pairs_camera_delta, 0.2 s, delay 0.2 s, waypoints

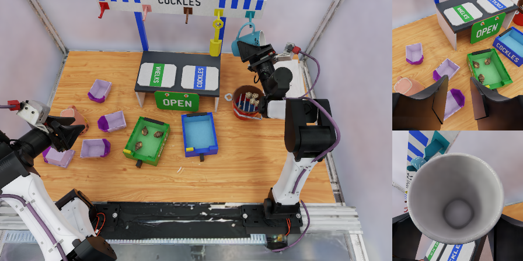R 175 -293 838, -29 -95 15, 49 -1 87, 83. L -342 -21 674, 50 -64 58, 85 47 -22, 35. Camera 855, 2 -46 -89

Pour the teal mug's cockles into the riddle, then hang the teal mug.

R: position x=+6 y=+18 z=-8 rotation rx=-0.4 ry=+0.1 rz=-0.3 grip=+2 | L: position x=+0 y=+0 z=+0 rotation rx=-0.1 ry=+0.2 rz=+0.0 grip=+1
